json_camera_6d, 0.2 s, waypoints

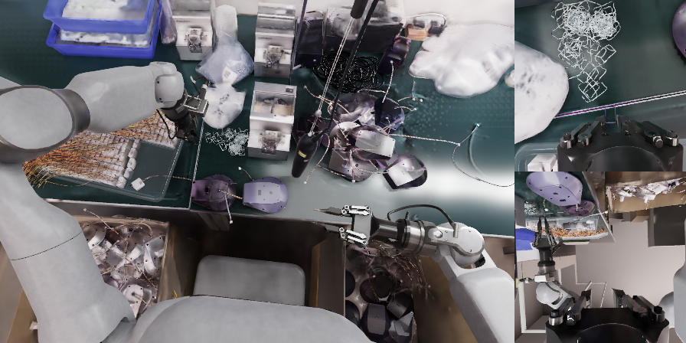R 139 104 687, -97 -19 13, -22 91 -36, 29. L -203 -101 972, 6 35 94, -23 92 -33, 16. Camera 890, 0 -34 -94
{"right": {"position": [0.139, 0.104, 0.687], "rotation": [0.046, 0.377, 0.925, -0.223, 0.907, -0.358], "gripper": 0.029}, "left": {"position": [-0.203, -0.101, 0.972], "rotation": [0.970, 0.201, -0.134, -0.234, 0.916, -0.327], "gripper": 0.016}}

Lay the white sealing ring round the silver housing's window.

{"right": {"position": [0.139, 0.104, 0.687], "rotation": [0.047, 0.376, 0.925, -0.223, 0.907, -0.358], "gripper": 0.030}, "left": {"position": [-0.202, -0.097, 0.973], "rotation": [0.971, 0.200, -0.135, -0.234, 0.912, -0.336], "gripper": 0.012}}
